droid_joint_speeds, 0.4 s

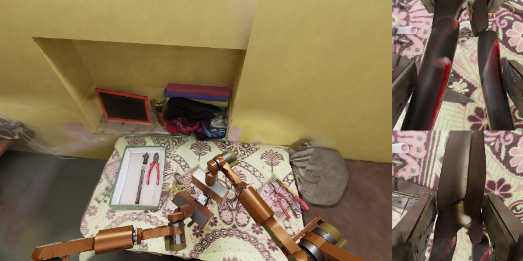R joints 149 -105 -99 -54 -2 88 70, 551 -54 140, 0 0 -100, -62 -78 0, 27. L joints 44 99 -27 -70 5 60 -48, 512 -21 137, 39 -30 -87, -62 -79 -1, 50. Base. Camera 255 1 995, 62 0 -78, 1 -100 0

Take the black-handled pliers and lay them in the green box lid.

[-0.01, 0.01, 0.00, -0.02, 0.00, 0.00, 0.00, 0.48, 0.00, -0.01, 0.01, 0.00, -0.01, 0.00, 0.00, 0.89, 0.000, 0.000, 0.000]
